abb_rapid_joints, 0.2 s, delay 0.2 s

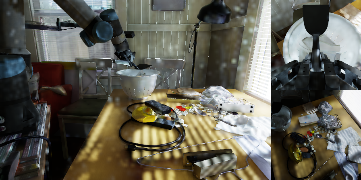R joints -179 -84 128 -165 -71 -25, 526 222 216, 48 33 -81, 53 -85 -4, 18. Camera 165 -668 322, 40 88 -27, 91 -41 0
MoveAbsJ [-179.1,-84.0,128.5,-165.1,-71.1,-25.1], vmax, fine, tool0;
g_MoveTo 17.5;

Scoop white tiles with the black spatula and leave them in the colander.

MoveAbsJ [-180.4,-79.5,131.6,-176.9,-67.5,-24.3], vmax, fine, tool0;
g_MoveTo 0.2;
